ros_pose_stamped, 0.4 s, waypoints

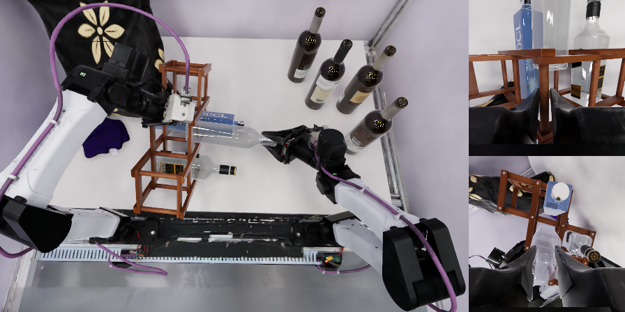R 263 -116 146, 63 69 -35, -52 4 -85, 28. L 281 138 219, 11 -59 -80, -97 11 -21, 12. Camera -32 -23 830, 33 0 -94, 1 -100 0
right_pose: {position: {x: 0.2633, y: -0.1164, z: 0.1458}, orientation: {x: -0.687, y: 0.453, z: -0.091, w: 0.561}}
right_gripper: {position: 0.0281}
left_pose: {position: {x: 0.2806, y: 0.1382, z: 0.2186}, orientation: {x: 0.608, y: -0.727, z: 0.277, w: 0.158}}
left_gripper: {position: 0.0122}

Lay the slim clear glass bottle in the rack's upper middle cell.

right_pose: {position: {x: 0.2762, y: -0.1017, z: 0.1691}, orientation: {x: -0.665, y: 0.440, z: -0.114, w: 0.593}}
right_gripper: {position: 0.0000}
left_pose: {position: {x: 0.2807, y: 0.1384, z: 0.2187}, orientation: {x: 0.608, y: -0.727, z: 0.277, w: 0.157}}
left_gripper: {position: 0.0000}
